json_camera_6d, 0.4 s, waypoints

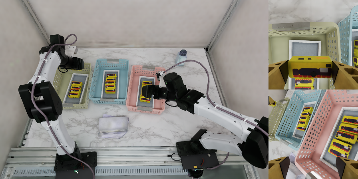R 73 4 800, -63 -13 76, 77 0 64, 72. L -337 -134 902, 6 8 99, 100 3 -7, 60. Camera 856, 1 -51 -86
{"right": {"position": [0.073, 0.004, 0.800], "rotation": [0.082, -0.992, -0.100, 0.769, -0.001, 0.639], "gripper": 0.072}, "left": {"position": [-0.337, -0.134, 0.902], "rotation": [0.031, -0.996, 0.078, 0.997, 0.026, -0.067], "gripper": 0.060}}

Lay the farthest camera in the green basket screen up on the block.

{"right": {"position": [0.042, -0.019, 0.726], "rotation": [0.156, -0.860, -0.487, 0.327, -0.420, 0.846], "gripper": 0.072}, "left": {"position": [-0.200, -0.095, 0.817], "rotation": [-0.148, -0.905, 0.400, 0.817, -0.340, -0.467], "gripper": 0.049}}
